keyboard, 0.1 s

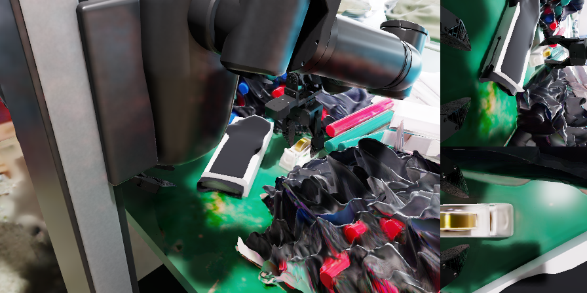R 230 685 974, 7 99 7, -67 0 74, 71. L -117 669 834, 89 44 14, 15 0 -99, 70. Camera 716, 0 57 82, 100 0 0

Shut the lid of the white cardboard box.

R> a1 r6 s1 L> x1
